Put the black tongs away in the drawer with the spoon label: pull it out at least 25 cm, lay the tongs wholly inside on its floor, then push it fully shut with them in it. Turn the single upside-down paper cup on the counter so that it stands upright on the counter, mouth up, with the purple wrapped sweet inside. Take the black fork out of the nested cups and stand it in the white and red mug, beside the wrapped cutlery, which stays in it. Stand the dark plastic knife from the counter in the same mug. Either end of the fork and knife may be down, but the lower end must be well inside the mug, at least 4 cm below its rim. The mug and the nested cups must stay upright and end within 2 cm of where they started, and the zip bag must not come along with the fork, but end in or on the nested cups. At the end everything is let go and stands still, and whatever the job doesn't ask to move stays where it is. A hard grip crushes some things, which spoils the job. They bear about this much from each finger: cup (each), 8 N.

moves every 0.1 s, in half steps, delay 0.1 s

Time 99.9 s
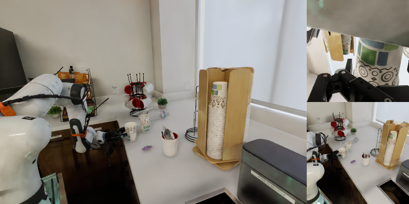C515 R449612482596471494506499600088e388530423

R399482487488494530500
R433476465480492556477
R461464449474488578477
R496456425468484593480
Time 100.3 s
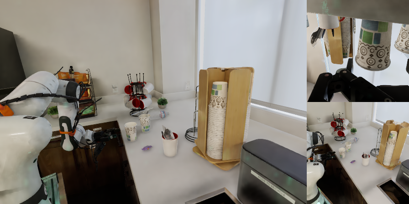C515 R435615481599486496504503600080e385523421

R517448401465482600491
R551452365461478598500
R571462337461474593500
R607476334469466584500
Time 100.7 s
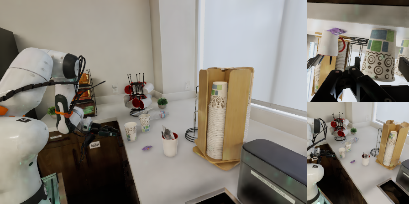C515 R438612471592540501492517598066e398491402

R632488343480464579500
R651494374492460569500
R659498401501460564500
R641502427507464555500
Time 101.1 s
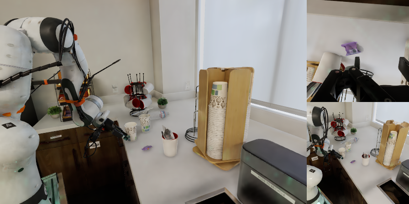C515 R457613456571569509473515595066e409474381

R619506449508468547500
R579506472507474532500
R550506492504476522500
R518508504501480512500
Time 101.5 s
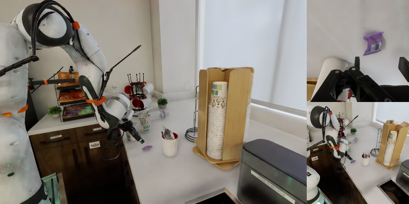C515 R478613447552583520462501592066e418472371

R500510507498484507500
R494508505498486504500
R493504500497488502500
R493502498498490501500
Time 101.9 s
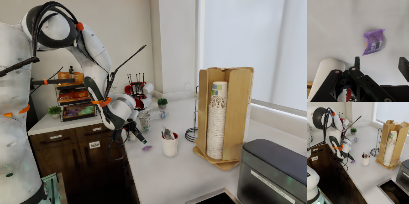C515 R479614448548585523459499591066e421473371

R495500496497490500500
R496500495497492500500
R498500494497494500500
R501500494
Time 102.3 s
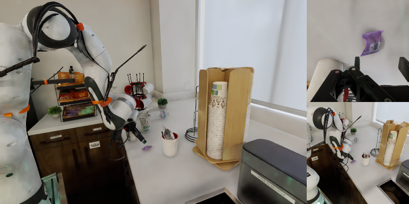C515 R479614448547585524456499590066e421474371

R499500496
hold
hold
hold
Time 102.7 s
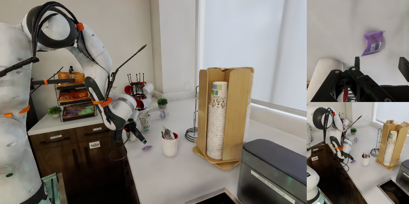C515 R479614448547585524455500589066e422474371

R504528499500490500500
R510556500500482500500
R515574503501484502500
R521582511504492505500
R516570521504500505500
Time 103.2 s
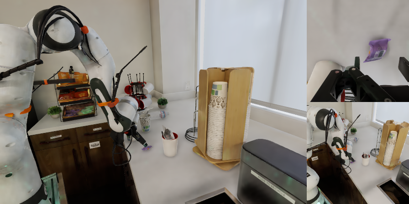C515 R480621445546585527446503584066e425477374

R511552527506502505500
R508530527505504504500
R507512522506504501500
R507502520506506501500
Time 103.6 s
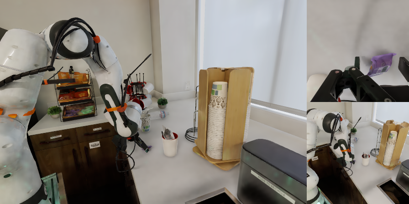C515 R481628447543586527445502583066e430481377

R507498515506506501500
R505498514506506501500
R504500512506506501500
R503500510504504499460
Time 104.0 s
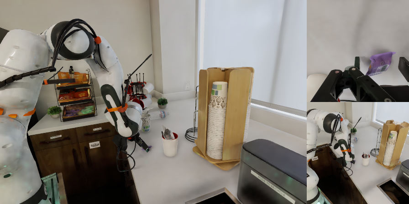C515 R481627448543586528446500584066e431482377

R504502505502504499460
R504504502502502499460
R503502500502502499460
R503472500499500498460
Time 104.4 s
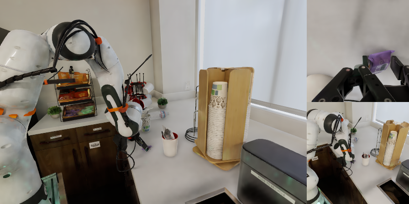C515 R481627449544585528447499585041e431482377

R500444497499500498460
R500422497499500498460
R496406495499498498460
R491414489
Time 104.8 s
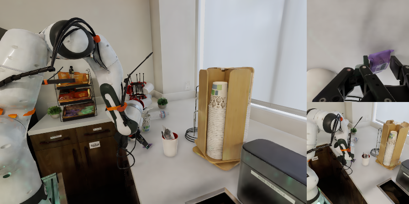C515 R483622451544585528449498586040e429480375

R485430484
R483454481
R483472481
R484482482
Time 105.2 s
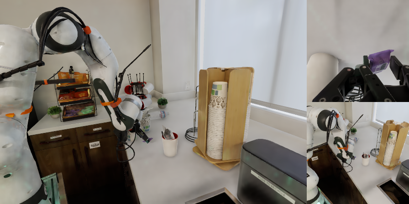C515 R483615450545584529448499586040e425476372

R485486487
R486484488
R488484491
R492486493
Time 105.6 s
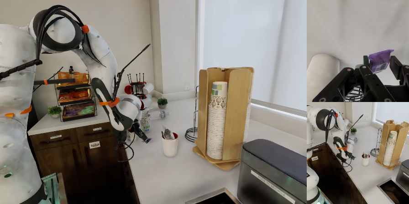C515 R482614449544585528448499585040e424475372

R496490495
R499496498
hold
R501504502
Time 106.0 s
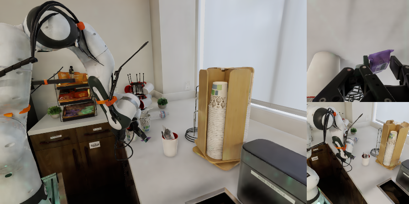C515 R481612448545585528447500585040e422474371

R501506502
R501506502
R502506503
R502506503
R502506503
R502506503
R502504503
R502504503
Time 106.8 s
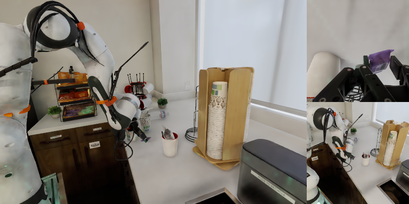C515 R481613448544585528447500585040e422474371

R504502505
R504500505
R505498504
R502498503
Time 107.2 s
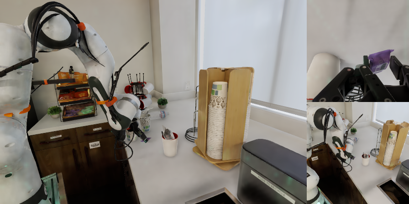C515 R481613448544585528447500585040e423474371

hold
hold
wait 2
R464462510502516496490
R429424519504532492490
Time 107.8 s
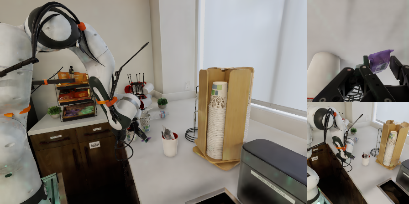C515 R481613449544585528448499586040e420473370

R395388527503546488490
R371360523501552484490
R367348514500556490490
R375346505501560494490
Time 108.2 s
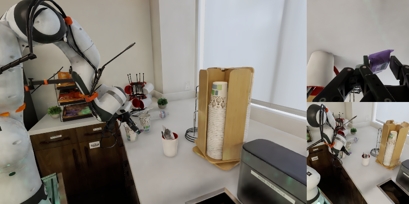C515 R466598460553583518472497596040e409468367

R400354514503564513490
R419366529506568528490
R453406551506562551490
R477442568508554567490
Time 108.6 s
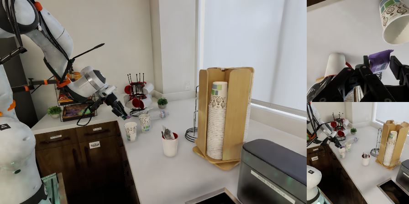C515 R451577465547588505507491599040e398465361

R500498573508540582490
R514538575508530590490
R525568569507520588490
R525582566507514585490
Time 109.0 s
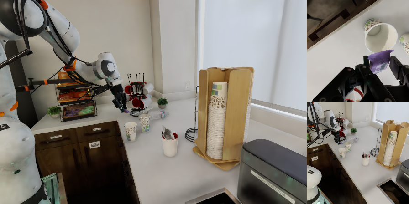C515 R451576474508599506530492595040e404467366

R517570555505506566490
R507552545503502550490
R496526531502498532490
R486504521499498518490
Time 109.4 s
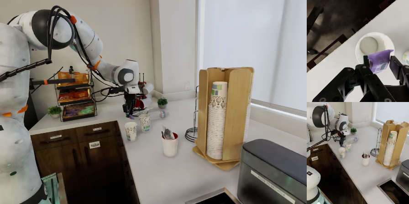C515 R456586480483598509535498594040e415473376

R483492511499498511490
R481486505499498508490
R482488499499498508490
R485492497498498507490
